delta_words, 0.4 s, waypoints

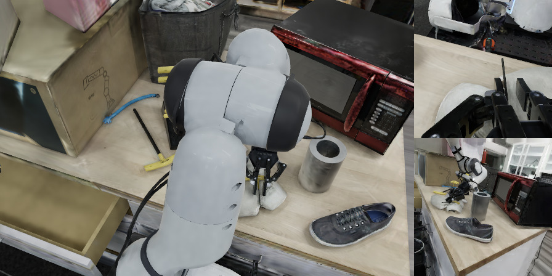R 143 790 489, -14 58 -80, -99 -9 10, 22. Camera 854, 0 76 66, 100 1 0

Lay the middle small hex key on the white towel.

R left 7 up 40 away 3 tipaway 8 ccw 1 tipright 4 close 1
